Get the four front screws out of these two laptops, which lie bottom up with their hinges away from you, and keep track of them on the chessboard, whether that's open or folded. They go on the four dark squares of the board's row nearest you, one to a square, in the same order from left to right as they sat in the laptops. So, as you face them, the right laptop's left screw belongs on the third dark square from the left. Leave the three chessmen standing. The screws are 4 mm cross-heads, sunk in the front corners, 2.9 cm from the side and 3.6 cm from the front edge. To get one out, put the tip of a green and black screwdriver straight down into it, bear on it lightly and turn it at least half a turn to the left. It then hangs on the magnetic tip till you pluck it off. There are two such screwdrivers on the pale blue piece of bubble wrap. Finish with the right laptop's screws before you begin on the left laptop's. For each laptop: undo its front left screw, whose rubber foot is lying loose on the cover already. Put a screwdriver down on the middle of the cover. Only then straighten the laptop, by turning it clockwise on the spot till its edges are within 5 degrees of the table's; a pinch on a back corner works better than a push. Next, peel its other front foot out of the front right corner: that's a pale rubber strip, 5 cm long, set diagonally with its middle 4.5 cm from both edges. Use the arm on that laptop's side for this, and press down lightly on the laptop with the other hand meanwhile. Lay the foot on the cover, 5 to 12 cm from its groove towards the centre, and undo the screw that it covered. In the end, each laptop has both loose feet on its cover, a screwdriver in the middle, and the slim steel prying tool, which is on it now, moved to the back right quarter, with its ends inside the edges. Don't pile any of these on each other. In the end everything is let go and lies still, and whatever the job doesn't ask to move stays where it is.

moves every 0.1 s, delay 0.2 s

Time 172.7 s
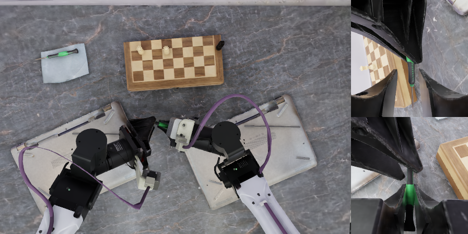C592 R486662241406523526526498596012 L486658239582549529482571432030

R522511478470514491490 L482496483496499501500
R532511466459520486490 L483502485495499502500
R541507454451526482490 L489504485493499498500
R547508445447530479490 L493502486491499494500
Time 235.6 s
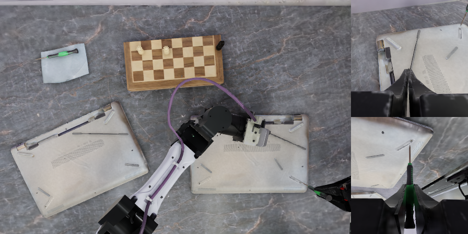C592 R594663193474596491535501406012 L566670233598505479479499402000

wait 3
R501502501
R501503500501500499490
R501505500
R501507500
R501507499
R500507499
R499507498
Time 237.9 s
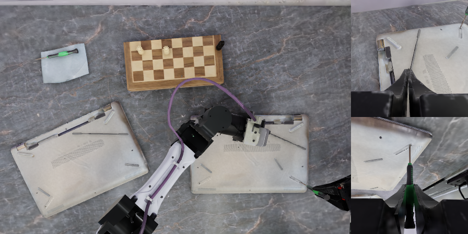C592 R595666193474596491535501406012 L566670233598505479479499402000

hold
hold
R500499499
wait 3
R500500499
R501501499
R501502500
R501502500
R500503500
R500504500
R501505500
R500506500
R500506500
R500507500
R500506500
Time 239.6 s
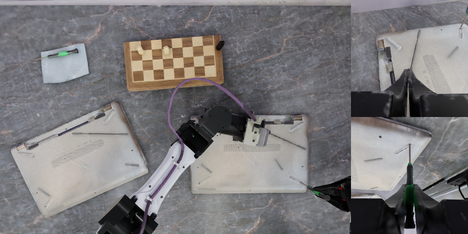C592 R595665193474596491535501406012 L566670233598505479479499402000

R500506500
R501505500
R501505500
R501505499
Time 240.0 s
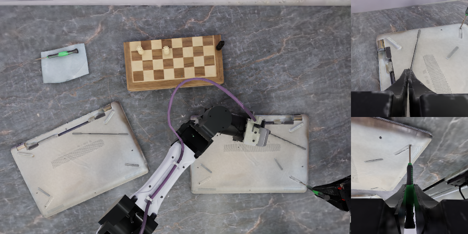C592 R595666193474596492535501406012 L566670233598505479479499402000

R501505499
R501504500
R501504500
R500504500
R501504500
R501504500
R501504500
R501504500
R501504497499491500490
R501504495498482500490
R502503495498466500490
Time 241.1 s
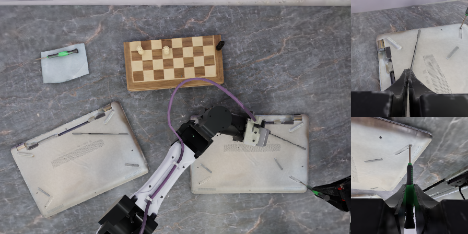C592 R595666193474596492535502407012 L566670233598505479479499402000

R504503496497455499490
R504503498496445498490
R505503499497442498490
R505503500497441498490
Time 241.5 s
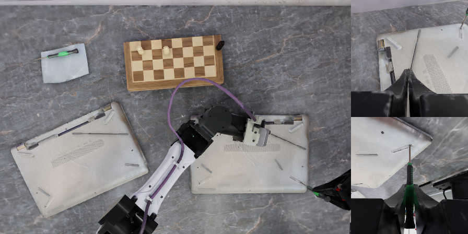C592 R595666193476596488559504419012 L566670233598505479479499402000

R505504501497441498490
R505504502497441498490
R505503503497441497490
R506503505498441498490
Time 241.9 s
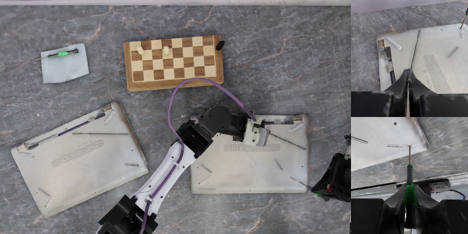C592 R595666193489597477595503469012 L566670233598505479479499402000

R506503506499441498490
R505504506499441498490
R504504507500440498490
R504504508501440498490
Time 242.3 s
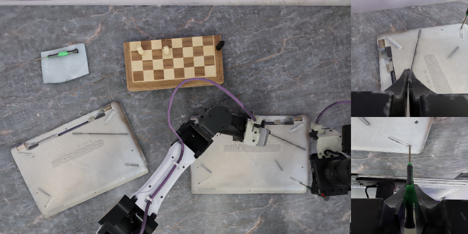C592 R594666193504596473597502524012 L566670233598505479479499402000

R503504510502441499490
R502504511502441499490
R501504512502441500490
R500503512502441500490
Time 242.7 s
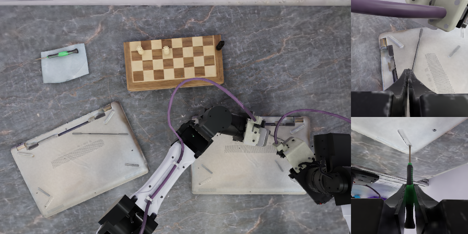C592 R594666193518596478574502567012 L566670233598505479479499402000

R498503512501441500490
R497503510501442501490
R495502509500443501490
R495499507499449502490
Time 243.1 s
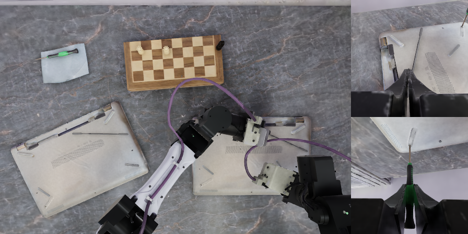C592 R595666193527596491527501596012 L566670233598505479479499402000

R494496505498454502490
R494492504498462502490
R494487503499467503490
R495485503501477503490
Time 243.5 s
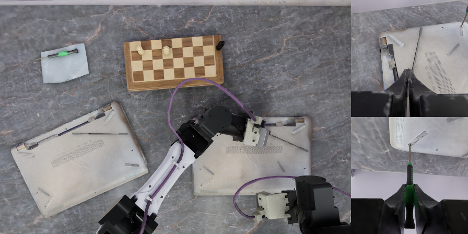C592 R595666192529596503481502598012 L566670233598505479479499402000

R496485503503485503490
R496490501502492503490
R496495500500496503490
R496496501500498503490
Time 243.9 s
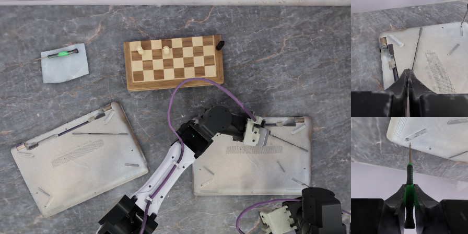C592 R594663193527596511459501591012 L566670233598505479479499402000

R496496500
R496496500
R496496500
R497496500
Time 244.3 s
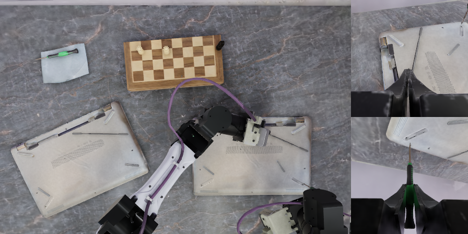C592 R594663193527596511457502590012 L566670233598505479479499402000

R498495501
R499495502
R499494503
R500494504
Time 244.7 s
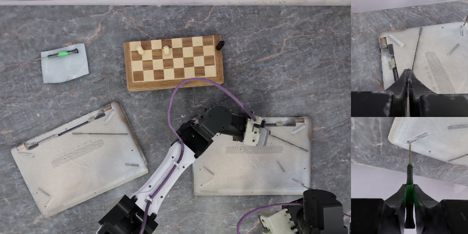C592 R593663192525596510457502590012 L566670233598505479479499402000

R500495504
R500497503
hold
hold
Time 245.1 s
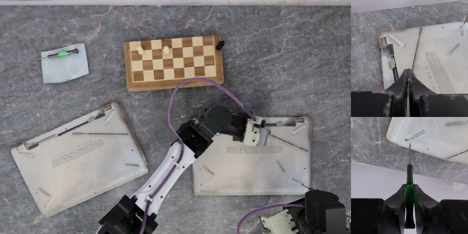C592 R593662193524596511457500590012 L566670233598505479479499402000

hold
R493500502502502507490 L492505497501501505514
R485499504504504514490 L485509495502502510514
R475494510509509527490 L466509488504503519513
R467488514513514537490 L449499483505504525500
R460486519515517547490 L433485477508505530500
